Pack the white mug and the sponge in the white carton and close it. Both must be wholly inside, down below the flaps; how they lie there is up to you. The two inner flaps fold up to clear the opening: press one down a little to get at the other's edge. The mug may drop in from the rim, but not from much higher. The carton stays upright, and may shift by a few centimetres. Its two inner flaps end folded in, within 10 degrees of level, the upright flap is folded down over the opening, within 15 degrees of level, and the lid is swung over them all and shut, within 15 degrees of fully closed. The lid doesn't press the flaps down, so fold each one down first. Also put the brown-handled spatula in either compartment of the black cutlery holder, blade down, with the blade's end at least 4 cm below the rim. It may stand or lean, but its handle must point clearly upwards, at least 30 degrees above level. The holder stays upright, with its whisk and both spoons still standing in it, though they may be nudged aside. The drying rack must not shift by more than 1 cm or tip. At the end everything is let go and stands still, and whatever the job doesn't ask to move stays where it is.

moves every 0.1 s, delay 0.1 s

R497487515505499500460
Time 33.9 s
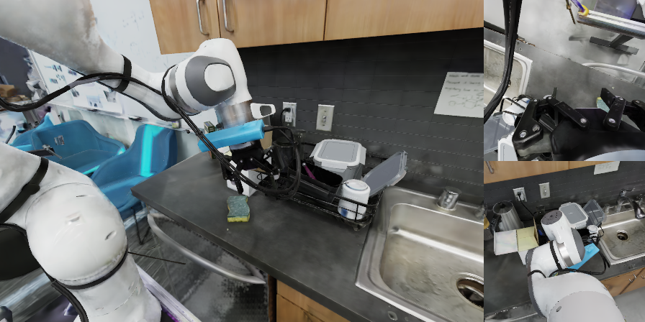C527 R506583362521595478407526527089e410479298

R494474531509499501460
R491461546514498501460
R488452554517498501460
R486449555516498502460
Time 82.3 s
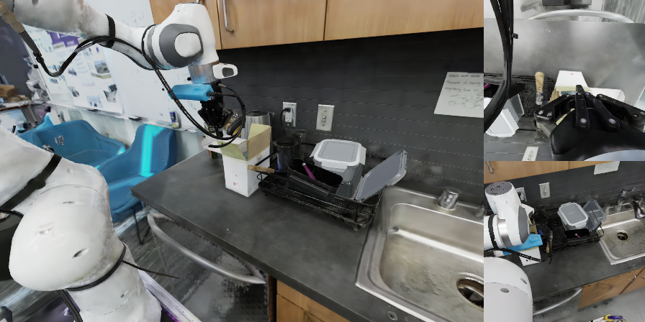C527 R476566416507600507418502558001e401479318

R502535510
R512523526501500501500
R519512538502500501500
R526508544503501500500
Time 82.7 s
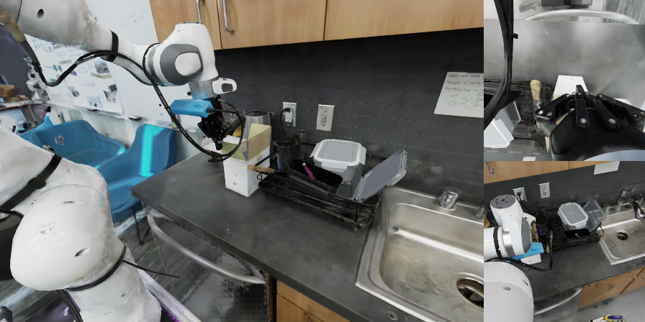C527 R477575419507599509418501557001e404478320

R530507547503501499500
R531507546503502499500
R528514544504502499500
R525521541505503499500
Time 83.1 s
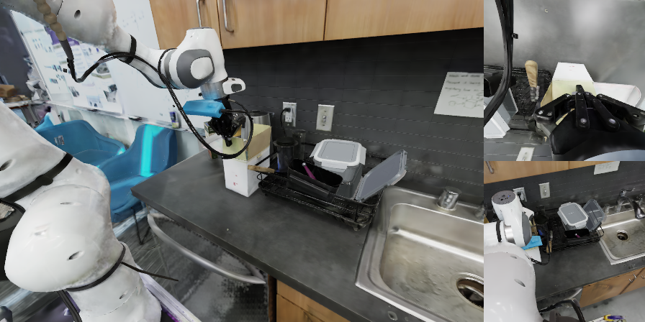C527 R486576430511598514417501556001e413476327

R520530534505503499500
R515537528504503499500
R512540522503502499500
R510541518503502499500
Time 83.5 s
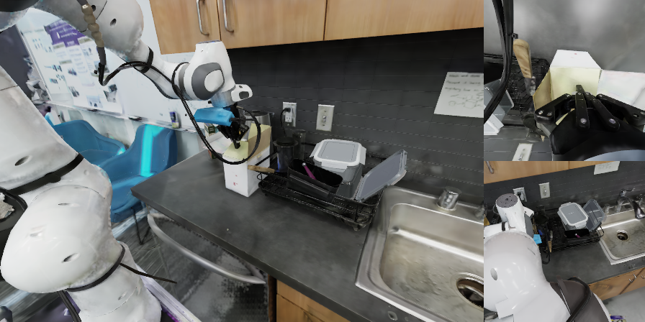C527 R491585438514597519417501556001e423476332

R506530512502503500500
R503519508501503501500
R505489512502503501500
R508464516502503499500
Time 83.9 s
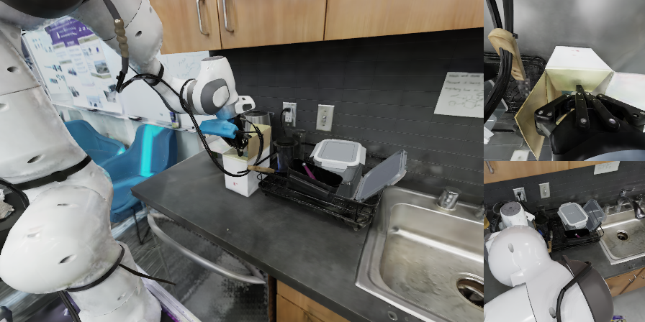C527 R493592440514597521417500556001e429476335

R514446526506503497500
R518438531508503495500
R523442537512503493500
R527449542514503492500
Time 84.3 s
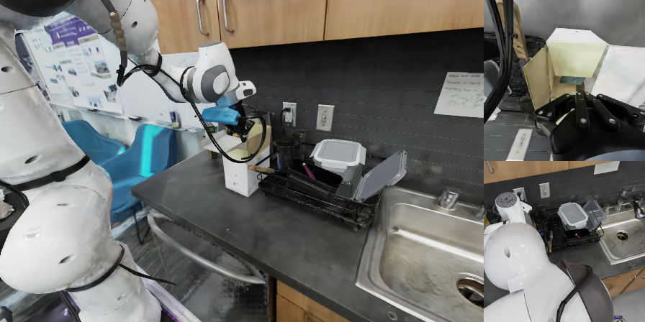C527 R498576449521593529417501556001e428476335

R530463544515503492500
R531474544514503492500
R530483545514502493500
R530493547513502495500
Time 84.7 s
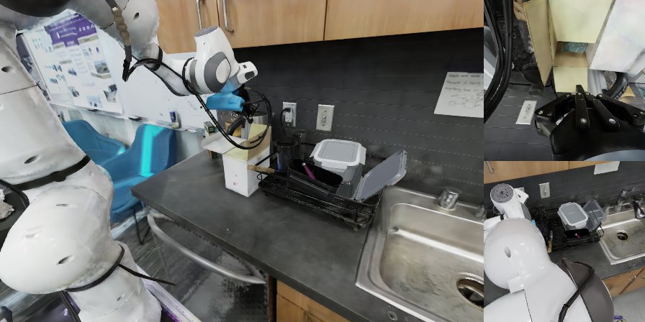C527 R506564460533584542418503557001e431476336

R531500549513502496500
R533504550513502497500
R530515544512502499500
R527525537510502500500
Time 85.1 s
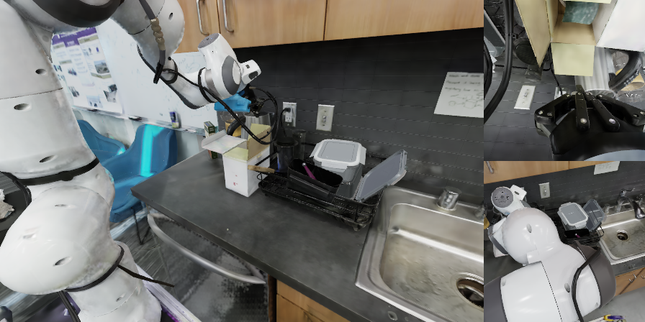C527 R514563471539576552418504557001e442479340

R517537523506502502500
R507545512503502504500
R494532494497502507500
R485517481493503508500
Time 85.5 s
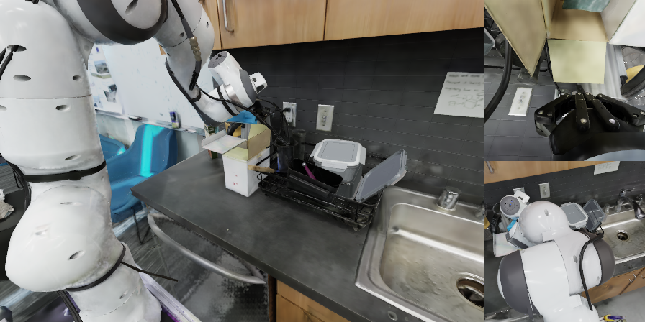C527 R517575474538575554417501556001e450482344

R478503469490502509500
R472502457486502509500
R469503449484502509500
R470505449483502508500
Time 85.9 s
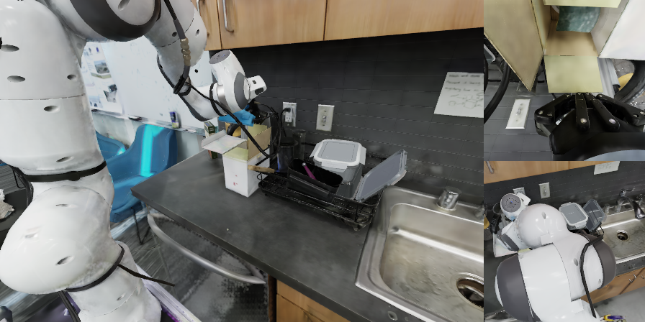C527 R510576468530583548418497557001e446480342

R471512452484502508500
R473519457485501508500
R478529465488501507500
R483536473490501507500
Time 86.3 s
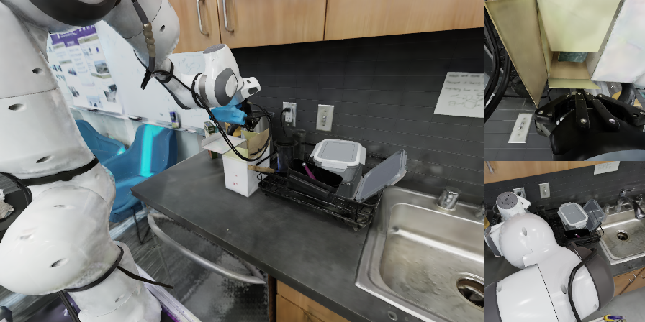C527 R503580456525590536418500557001e437477339

R486539478491501507500
R489540482492501506500
R493529488494501505500
R497518492496502504500
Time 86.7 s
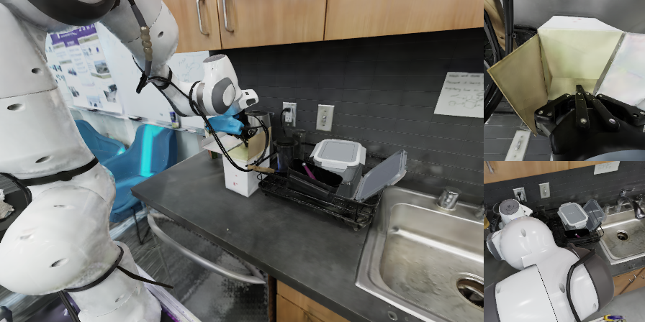C527 R499590450521593529417501556001e437477339

R498496492498503503500
R498479489499503502500
R495459483
R492444477
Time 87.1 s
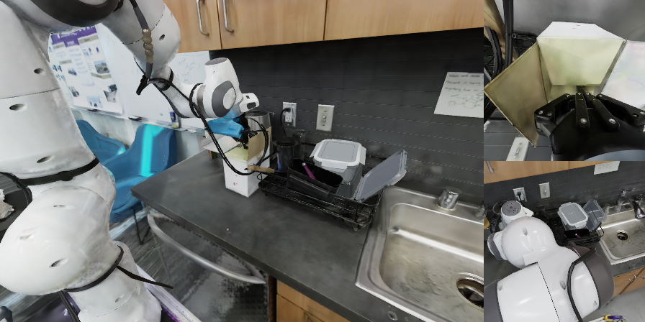C527 R499588449519594530418498557001e434477337

R497437468499501499500
R502435463500501497500
R506445462501500497500
R508456463501500498500e463501471
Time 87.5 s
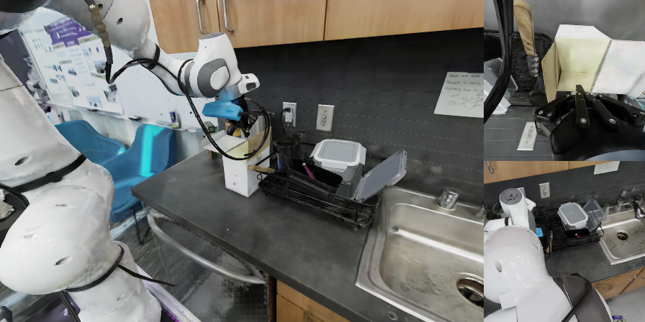C527 R501569442522592531419500558001e420476331

R506472470e477501478
R503483478501500501500
R498494488
R495500493
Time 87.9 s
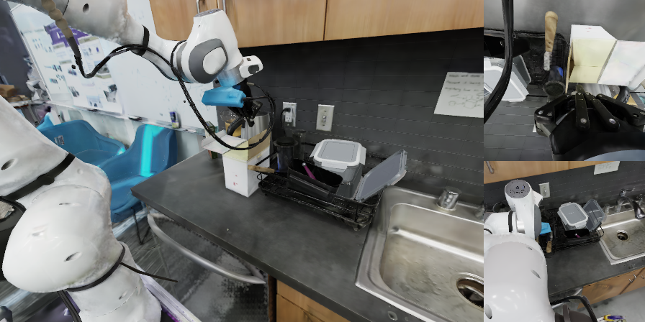C527 R505561434526591533419502558001e413476325

R493503497499500503500
R493503498499500503500
R493503498499500503500
R494503498499500503500
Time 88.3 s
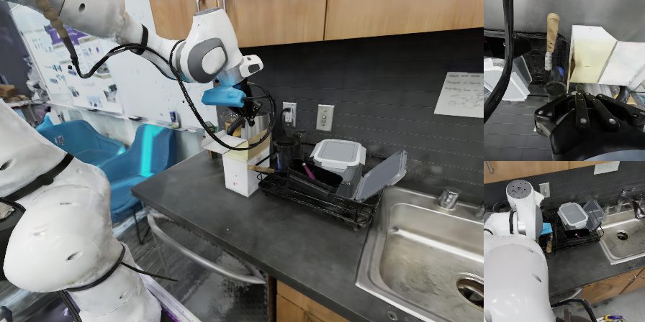C527 R505561434525591533419502558001e413476325

R494502498
R496501499
R498500500
hold
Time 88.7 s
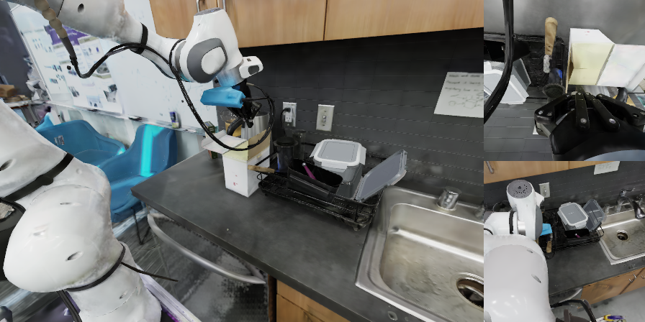C527 R503561433523592532419500558001e412476325

hold
hold
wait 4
R512501495498500501500
R522503490497501502500
